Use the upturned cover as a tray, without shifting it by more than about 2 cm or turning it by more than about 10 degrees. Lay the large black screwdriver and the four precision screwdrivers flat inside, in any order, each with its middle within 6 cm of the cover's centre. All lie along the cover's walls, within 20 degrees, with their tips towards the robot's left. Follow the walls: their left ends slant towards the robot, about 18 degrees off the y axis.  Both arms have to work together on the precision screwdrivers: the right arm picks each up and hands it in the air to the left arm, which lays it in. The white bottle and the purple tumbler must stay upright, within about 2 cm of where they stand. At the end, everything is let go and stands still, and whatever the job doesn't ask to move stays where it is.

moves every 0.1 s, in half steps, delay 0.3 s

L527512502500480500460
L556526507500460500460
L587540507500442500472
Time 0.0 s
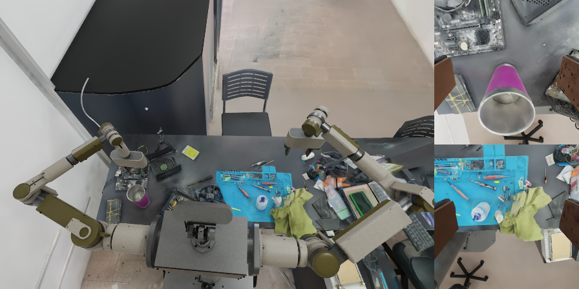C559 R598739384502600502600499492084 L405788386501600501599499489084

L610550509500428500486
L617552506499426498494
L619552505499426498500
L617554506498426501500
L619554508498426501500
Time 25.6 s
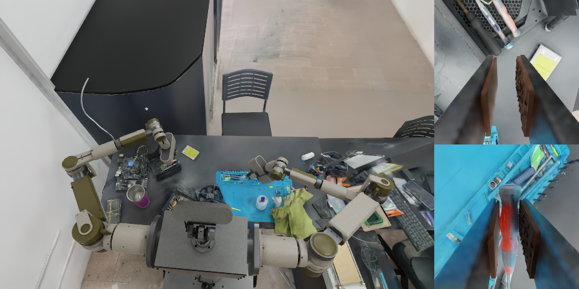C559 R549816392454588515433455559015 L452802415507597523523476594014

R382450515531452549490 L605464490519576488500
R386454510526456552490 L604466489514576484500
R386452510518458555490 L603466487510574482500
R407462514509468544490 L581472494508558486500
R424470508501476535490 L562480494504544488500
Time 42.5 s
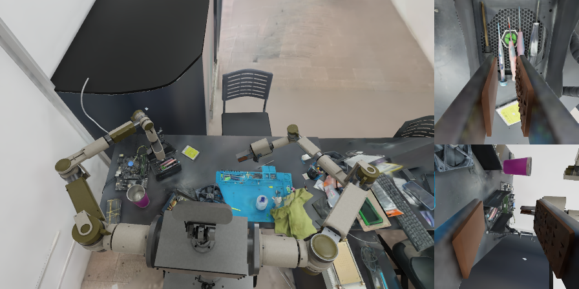C559 R535785402408534480466406494040 L429804415500600500455500589014

done
